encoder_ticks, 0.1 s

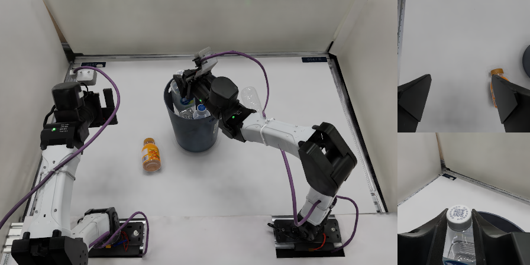R joints 46 100 69 36 9 6, 401 77 297, 79 60 9, 61 -79 -11, 30. L joints 3 58 61 -38 0 0, 301 322 253, 82 4 -57, 5 -100 0, 85. Camera -198 19 960, 51 1 -86, -1 -100 -2
2573,3188,2838,2455,2147,2117,30,2086,2713,2744,1618,2053,2053,85

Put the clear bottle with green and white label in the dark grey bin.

2567,3212,2829,2447,2123,2125,0,2086,2713,2744,1618,2053,2053,86
